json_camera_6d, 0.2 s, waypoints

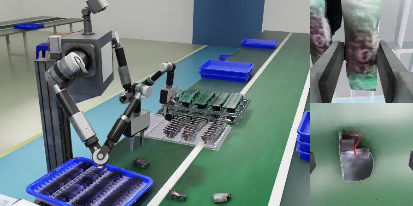R -88 207 1720, -1 94 34, 56 -28 78, 70. L 68 60 2193, -11 95 29, -40 23 -89, 23. Camera 873, 0 -94 -34
{"right": {"position": [-0.088, 0.207, 1.720], "rotation": [-0.829, -0.200, 0.523, 0.560, -0.279, 0.780], "gripper": 0.070}, "left": {"position": [0.068, 0.060, 2.193], "rotation": [0.911, 0.212, -0.354, -0.398, 0.227, -0.889], "gripper": 0.023}}

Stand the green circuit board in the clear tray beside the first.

{"right": {"position": [-0.088, 0.207, 1.720], "rotation": [-0.829, -0.200, 0.522, 0.559, -0.280, 0.781], "gripper": 0.070}, "left": {"position": [0.067, 0.068, 2.196], "rotation": [0.910, 0.213, -0.355, -0.397, 0.200, -0.896], "gripper": 0.011}}
